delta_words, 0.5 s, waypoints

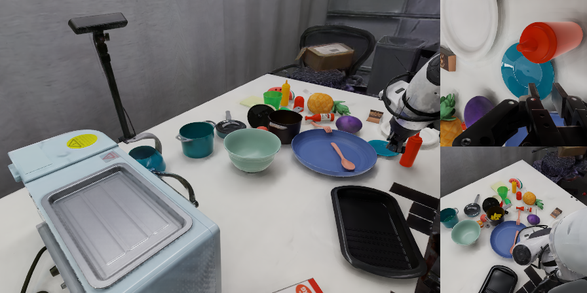R 498 444 698, 22 81 54, -31 58 -75, 22. Camera 512, -1 54 84, 100 3 0

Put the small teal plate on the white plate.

R left 3 down 39 away 5 tipaway 0 close 1
